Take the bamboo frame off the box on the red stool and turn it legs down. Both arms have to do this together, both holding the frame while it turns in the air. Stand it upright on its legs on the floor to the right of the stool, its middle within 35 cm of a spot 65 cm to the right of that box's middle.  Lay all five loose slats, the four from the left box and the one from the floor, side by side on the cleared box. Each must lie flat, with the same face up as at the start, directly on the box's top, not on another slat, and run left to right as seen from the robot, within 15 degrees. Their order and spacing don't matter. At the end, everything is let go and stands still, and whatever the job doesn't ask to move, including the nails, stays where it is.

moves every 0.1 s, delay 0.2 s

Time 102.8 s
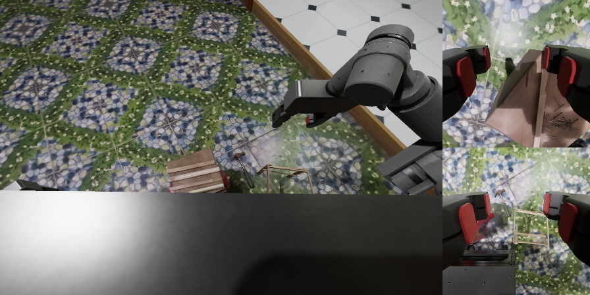C565 R568666355501596528600500498106e617597294 L294763294490599511573500568106e355615251 E500565

L511501486
L511501486
L511501486
L511501487
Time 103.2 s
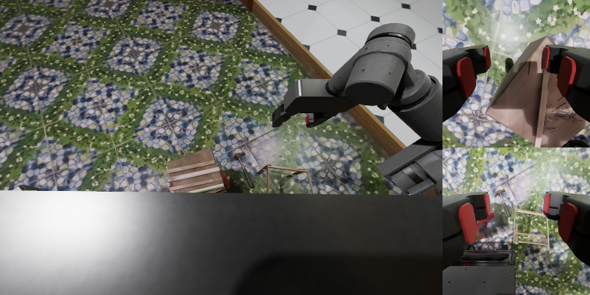C565 R568666355501596528600500499106e617597295 L299763289490599511573500568106e360620242 E500565

L511501487
L511501487
L511501487
L506498493
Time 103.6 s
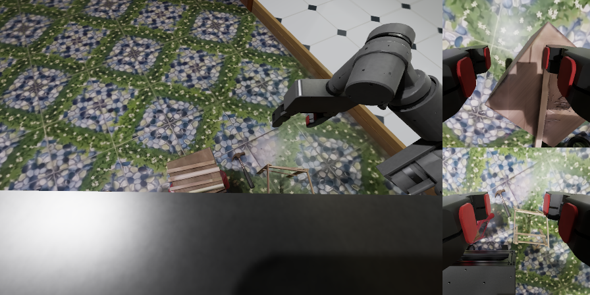C565 R568666355501596528600500499106e617597295 L303763285490599511573500568106e364622236 E500565

L501496498
L499487501
L498479501
L512478490
